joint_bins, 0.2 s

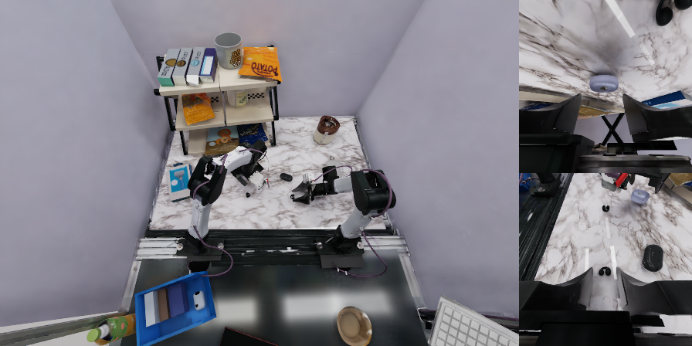R joints 4 100 31 -1 -73 -70, 241 -131 33, 4 96 -27, 100 -4 0, 47. L joints -35 119 88 -57 -11 99, 370 138 50, 13 16 -98, -73 68 1, 81. Camera -166 47 964, 49 0 -87, -1 -100 0

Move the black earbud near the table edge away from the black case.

128 128 127 132 128 133 114 128 128 128 128 128 128 202
